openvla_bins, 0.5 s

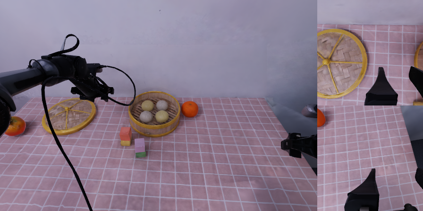R 371 109 416, 11 23 97, 98 12 -14, 70. L -232 -28 627, -1 35 94, 100 1 1, 48. Camera 522, 0 -74 -67

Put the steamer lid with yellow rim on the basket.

128 128 128 128 128 128 178 30 133 125 121 123 123 120
